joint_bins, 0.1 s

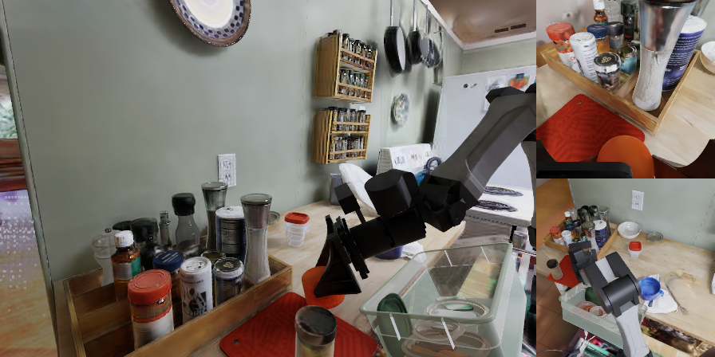R joints 59 113 63 20 19 11, 300 417 60, 69 54 -48, 62 -79 0, 64. Camera 60 764 336, 74 -65 -19, -66 -75 1

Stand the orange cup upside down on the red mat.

127 137 127 143 116 124 181
